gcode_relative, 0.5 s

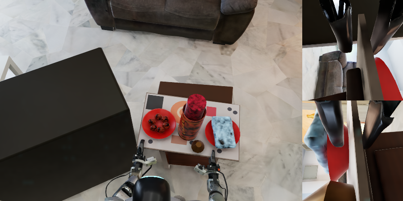R 312 -286 753, 100 -4 -2, -2 0 -100, 26. L 356 69 751, 99 -14 -1, 1 -2 100, 27. Camera -102 -10 2057, 48 3 -88, 3 -100 -1

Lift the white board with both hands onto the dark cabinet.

T1 G91 G1 X0.3 Y0.8 Z1.0 A0.0 B0.0 C0.0 S25.9
T2 G91 G1 X0.3 Y0.5 Z0.5 A0.0 B0.0 C0.0 S26.2
